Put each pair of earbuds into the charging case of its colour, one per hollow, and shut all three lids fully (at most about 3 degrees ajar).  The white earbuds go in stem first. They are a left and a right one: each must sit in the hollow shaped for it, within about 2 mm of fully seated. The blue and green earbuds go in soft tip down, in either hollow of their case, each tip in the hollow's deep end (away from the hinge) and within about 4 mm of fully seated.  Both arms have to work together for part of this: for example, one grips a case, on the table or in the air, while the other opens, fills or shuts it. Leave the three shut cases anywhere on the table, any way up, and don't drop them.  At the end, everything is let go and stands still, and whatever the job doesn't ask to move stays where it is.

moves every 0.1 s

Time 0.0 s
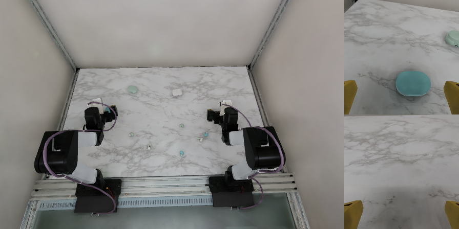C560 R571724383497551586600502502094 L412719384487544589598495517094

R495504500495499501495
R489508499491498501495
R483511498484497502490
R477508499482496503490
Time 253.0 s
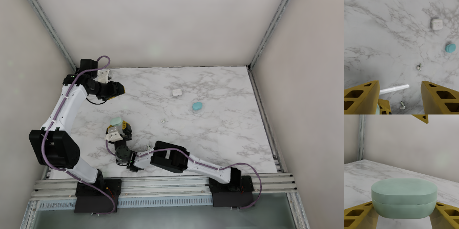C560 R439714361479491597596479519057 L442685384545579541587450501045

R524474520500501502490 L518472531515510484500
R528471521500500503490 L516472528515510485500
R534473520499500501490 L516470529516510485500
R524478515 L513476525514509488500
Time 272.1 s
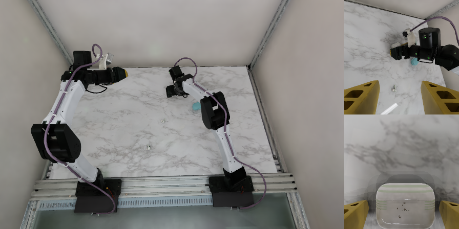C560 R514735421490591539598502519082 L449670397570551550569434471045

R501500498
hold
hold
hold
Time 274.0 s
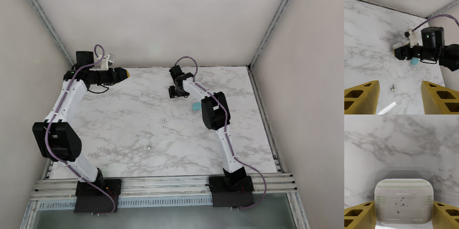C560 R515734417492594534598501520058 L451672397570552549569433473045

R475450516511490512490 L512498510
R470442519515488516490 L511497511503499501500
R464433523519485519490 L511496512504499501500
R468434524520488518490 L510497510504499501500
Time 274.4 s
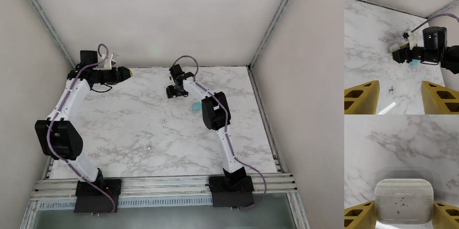C560 R510731417479592533595510530058 L454673399570552549569433473045

R465431523522486519490 L511498510503500500500
R464433521523485520490 L512498511
R461432519525482521490 L514499512
R468437519523486518490 L512499510503499501500
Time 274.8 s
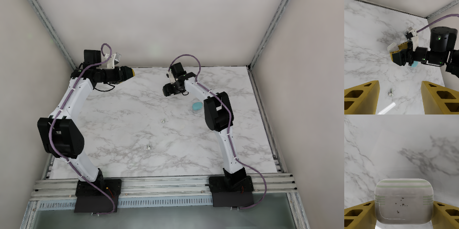C560 R503726417464586536589519542058 L457674401570553548569433473045

R467432520525485518490 L512498510503499501500
R473435520522489516490 L508496509504499500500
R471431517524487517490 L510497510504499500500
R468425514526484519490 L512498510504499500500
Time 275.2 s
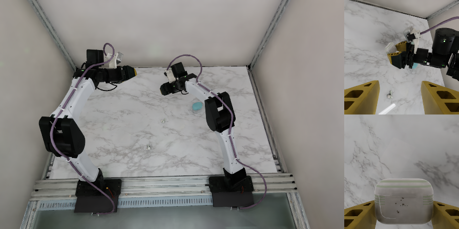C560 R499722418453579538582524552058 L459674402570552549569433473045

R472430513524487516490 L511499509503500500500
R471424512526485517490 L512500510
R477430513524489515490 L508498509503499500500
R475426509525486516490 L511497510504499500500
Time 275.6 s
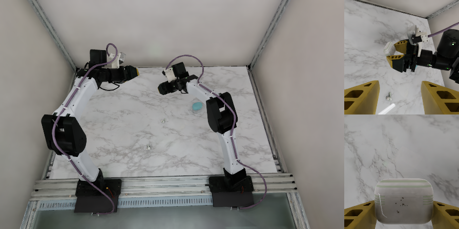C560 R494717418442572539574526562058 L461675403570553548569433473045

R479431510523489514490 L510496508504499500500
R477425506526486516490 L512497509504499500500
R481430507524489514490 L509497509503499500500
R478424503526486516490 L511498510503499500500
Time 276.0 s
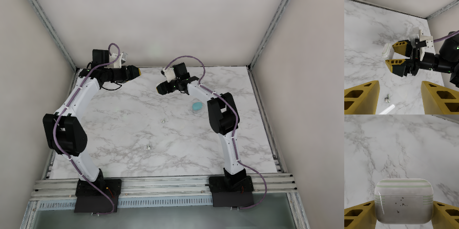C560 R491713417434565539567526570058 L463675404570553549569433473045

R480428507524489514490 L509498509503499500500
R479423501527486516490 L511498510504500500500
R483428503524489514490 L509497509504500500500
R482425498526486515490 L511497510504500500500
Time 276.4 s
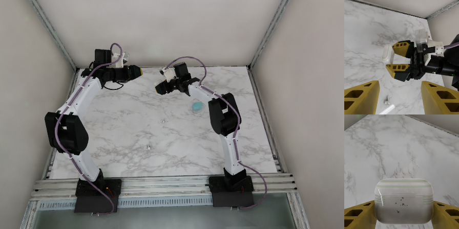C560 R489709415428558537560525576058 L465676404570553548569433473045

R484428502524489513490 L509497508504499500500
R486433502522491512490 L508496507504499500500
R487431499524490512490 L509496508504499500500
R487430496525489513490 L509498508503499500500
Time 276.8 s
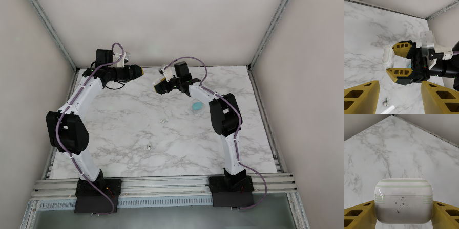C560 R486705414422551536552522582058 L466676405570553549569433473045

R487428494526488514490 L510499509503499500500
R487427496525489513490 L510499509503500500500
R488431499523491512490 L511498510504500500500
R490436501520493510490 L511498510504499500500
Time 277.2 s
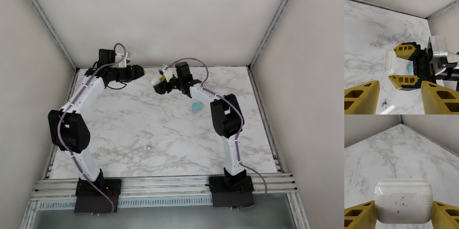C560 R485701412418545534546519587058 L468677406570553548569433474045

R492441502518495509490 L511498510504499500500
R494444502517496509490 L511499510504499500500
R494444503517496509490 L511499511504499500500
R494444503517496509490 L511500511504499500500
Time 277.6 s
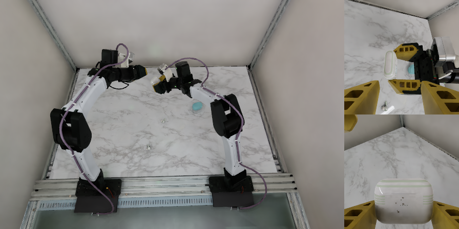C560 R484698412416542534544517588058 L470679407570553548569433474045

R494449502515497508490 L509498510504499500500
R495460503512498506490 L507496508504499499500
R497477504508499504490 L506495508504499499500
R498491505504500502490 L505494507504500500500
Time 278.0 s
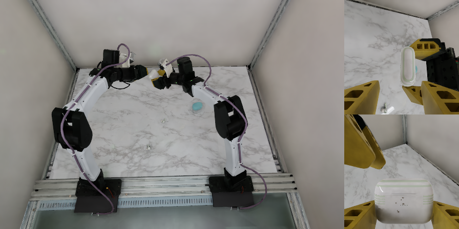C560 R483687412412533536540509591058 L471679408570553549569433474045

R499499504 L505495506504500500500
R499501504 L505495506504500500500
R500502503 L504498504503500500500
R499502503 L503499503
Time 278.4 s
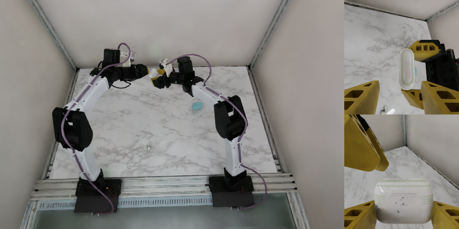C560 R483686413412532536540508591058 L472678409570552550569434472045

R500504502 L501499503
R500505502
R500507502
R500507501
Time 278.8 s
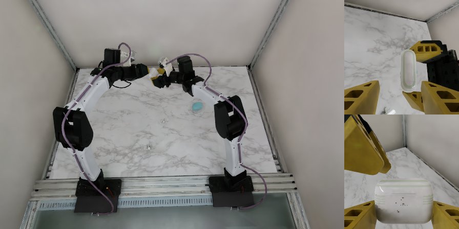C560 R483685413412531536540508591058 L472678410570551550569434472045

R500507501
R500507501
R500507501
R500507501
R501507501
R501506501
R500505501
R500504500
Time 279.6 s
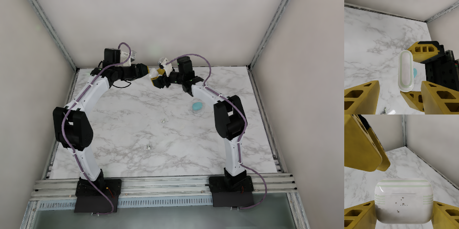C560 R483686413412532536540508591058 L472678410570551550569434471045

R500502500
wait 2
L506502502
L510503505
L513504507
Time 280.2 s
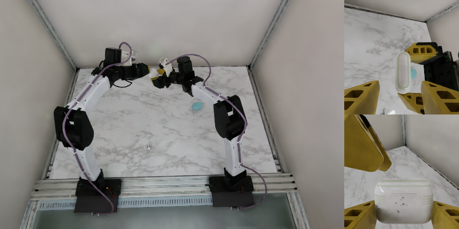C560 R483686413412532536541508591058 L474678411570551550569434471045

L512505507499501501500
L509505506
L507505505
L506508503
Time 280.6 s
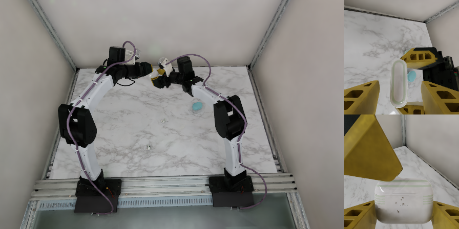C560 R483686413412532536541508591058 L477679413570551550569434470045

L507509503
L507508503
L505506502
L502503502
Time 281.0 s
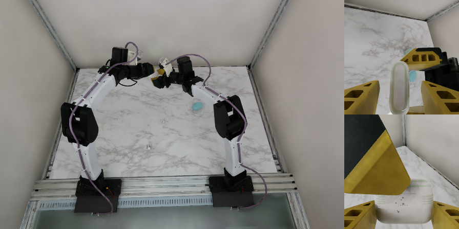C560 R483686413412532536541508591058 L478681413570552549569434471045

L501501501
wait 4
L501502501500500500495
L502503500500500500495
L502503500500500500490
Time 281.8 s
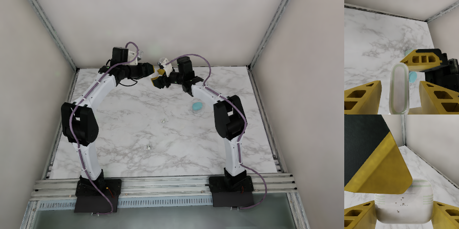C560 R483687413413532536541508591058 L478681414570552549570434471040

L501503499500500500490
L500503499499500500490
L499504499499500500490
R500499502502500503490 L498503500497500496490
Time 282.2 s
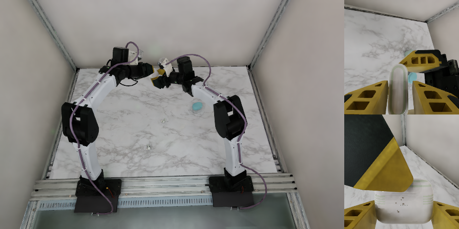C560 R483687413413532536541508591058 L479681414570552550570434471026

R500498503504500507490 L498501502495500493490
R499497506506500512490 L498498504493500487490
R497497506508500516490 L500498504491501483490
R495495507509500518490 L499496505490501481495
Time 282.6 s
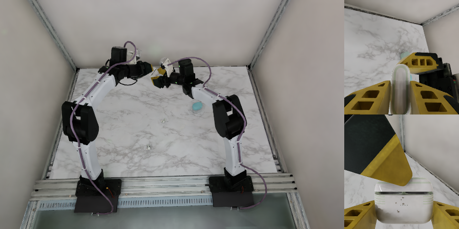C560 R483686415411523539541508591058 L478680416573547549564427475020

R495493507510500519490 L498495505489501480495
R496492507511500519490 L498494505489501479495
R497491507511500520490 L499493505489501479505
R498491506511501520490 L499494504489501479500
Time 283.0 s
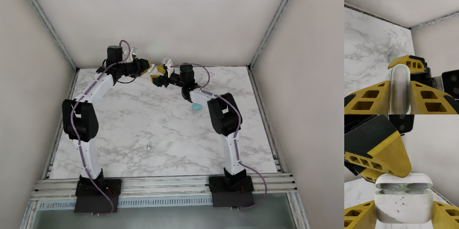C560 R481685418409503540540507591058 L477678419580537547550415482020

R499492505510501520490 L499496503489502479500
R500493504510501519490 L499497503489502479500
R500492505510501519490 L499496503489502479500
R500491503508501514490 L499496501492502484500
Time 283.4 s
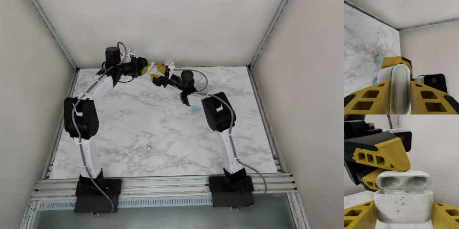C560 R481686420410487541540508591058 L477678422585527545535407491020

R499487503509501514490 L498493501493502485500
R499486503510502515490 L497491501494503484500
R498488502509501513490 L497494500495502487500
R498493502508501514490 L496498501493502486500
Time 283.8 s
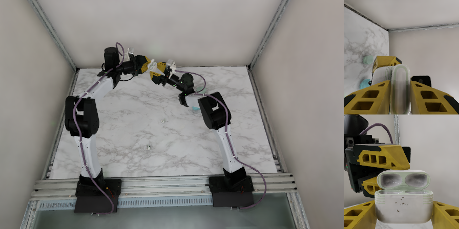C560 R481683423413472540540507591058 L477676424588517545521402496020

R497493502507501515490 L495499501491502484500
R497492501507501513490 L495498500493503487500
R497495498504501509490 L495500497495503491500
R499495496503501505490 L497500495497503495500
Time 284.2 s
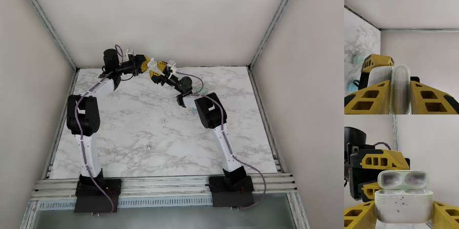C560 R480683424417462540541507591058 L476675425589509545510400501020

R498495496502500504490 L496500494498503497500
R498497496502500503490 L496503495498503498500
R497499497 L496504495499502499500
R498499497 L496504495
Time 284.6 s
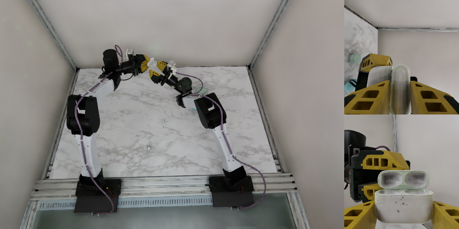C560 R480682424417460540541506591058 L476675425589507544508400501020

R498499498 L497504496
R500496498 L498501497
R501495499 L500499497
R502495499 L500500498
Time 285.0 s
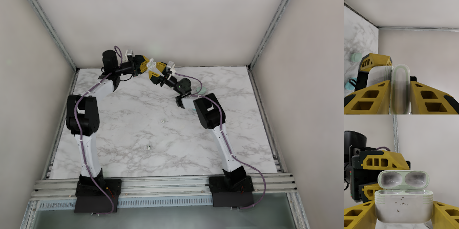C560 R479683424418460540541507591058 L475676425590507543507400502020

R502495499
R501495500
R501496500
R501496500
R502496500
R502496500 L500500499499501500525
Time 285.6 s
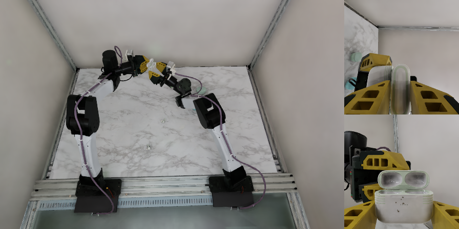C560 R479683423418459539540507591058 L475676424590507543507400502025

R501496500 L500500499499501500525
L501500500499500500516
R500506502
R500507502498501498490 L501500502
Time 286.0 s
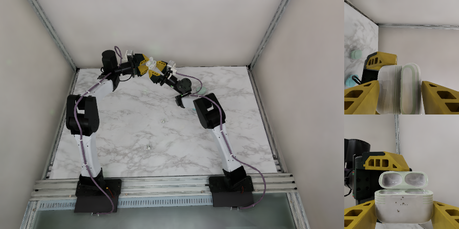C560 R480680423418457538540506592058 L475676424591507541507400503045

R500507502498501498490 L501499502
R499507502498501498490 L490496497
R499507502498501498490 L479492493
R499507502498501498490 L479490478502496503500
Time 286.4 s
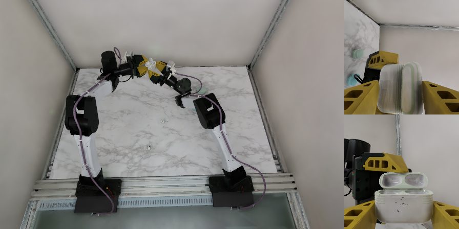C560 R479681422417458537538506592058 L473677423590509542507400505045

R502504502 L483485465505494505500
R502502502 L490482461507494506500
R503501503 L499485462509492508500
R502500502 L503491465510490510500
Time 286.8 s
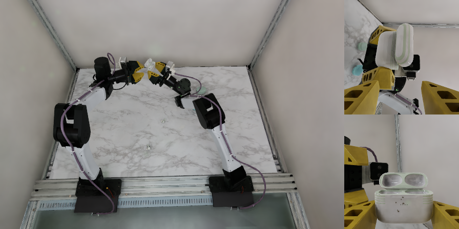C560 R478682423418459539540507592058 L470675409588513546512401503045

L507499462510490511500
L510505464510490513500
L509509468511489515500
L508512472511488515500
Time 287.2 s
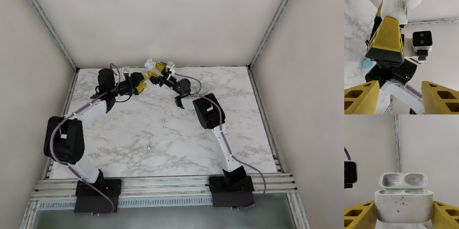C560 R479682423418459539540507591058 L475679395583520551524403500045

L507517474511487517500
L506520476512487518500
L503516483511488517500
L502517485512488518500
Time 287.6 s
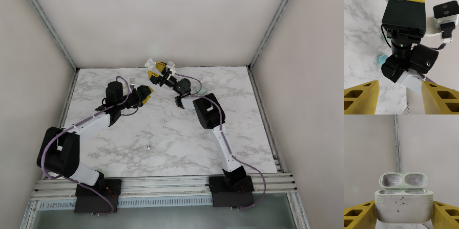C560 R479682423418459539540507591058 L479687384576530558540408497045

L501518485513488520500
L499514488512489517500
L497514488513490518500
L495514488514489520500
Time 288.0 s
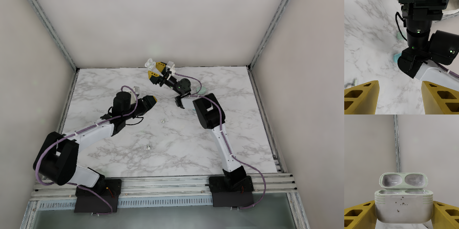C560 R479682423418459539540507591058 L482696377566540564556417493045

L495517484515489523500
L496516483516490524500
L491515487517489524500
L488514491517489525500
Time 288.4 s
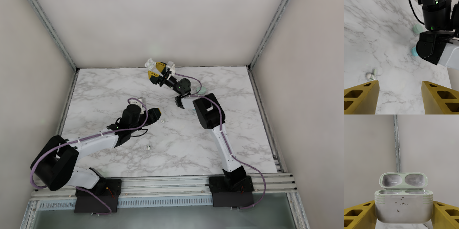C560 R479682423418459539540507591058 L484705367554548569574434488045

L488511495518489524500
L490506498519490524500
L492507501519491524500
L494508504519491524500
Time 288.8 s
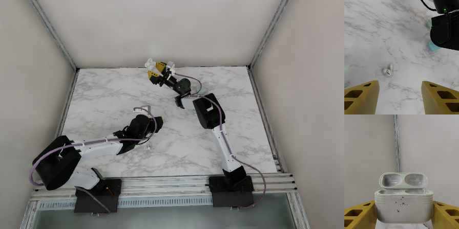C560 R479682423418459539540507591058 L484710363542550576587453484045

L498513508518491524500
L501515511518491524500
L506517514518492524500
L510513516518492521500
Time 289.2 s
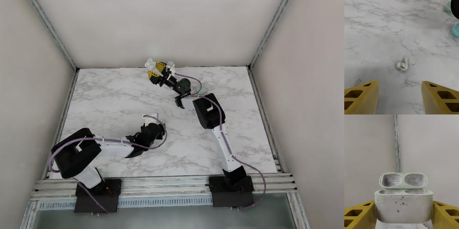C560 R479682423418459539540507591058 L486722361524553582597485481045

L510499517517493513500
L508493518515493506500
L506493517514493502500
L506498515511494501500
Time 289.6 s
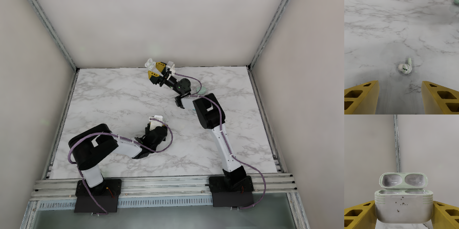C560 R479682423418459539540507591058 L488727364517548586598498482045

L506500512510495501500
L506496511509496500500
L507494511509496499500
L507494511508496499500
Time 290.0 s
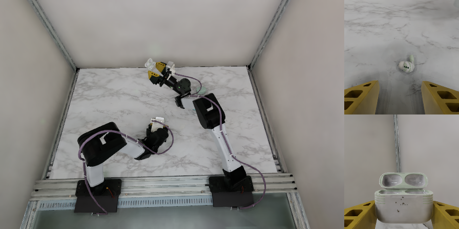C560 R479682423418459539540507591058 L488731365515547587598502482045

L507495510507496499500
L507496509507496499500
L506495508507496499500
L505494508507496499500
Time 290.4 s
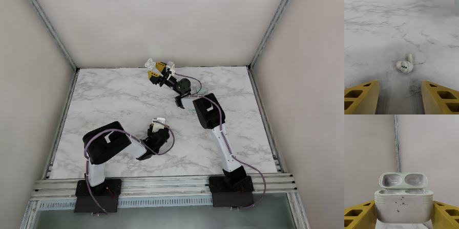C560 R479682423418459539540507591058 L489733365514546588598503482045

L504491508506496498500
L504490508506496498500
L504490507506496498500
L503490507506496498500
